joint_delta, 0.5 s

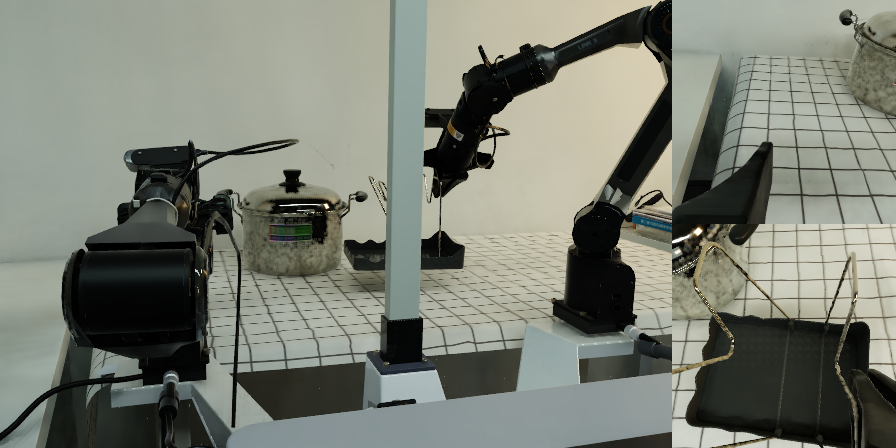R joints 54 68 -40 -44 48 78, 249 -165 184, 65 1 -76, -2 -100 -2, 3. L joints -4 -1 2 1 23 -5, 174 285 154, 94 -7 -34, -5 -100 6, 100. Camera -736 299 326, 95 -26 -19, -27 -96 1

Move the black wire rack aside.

R600580444484507535497
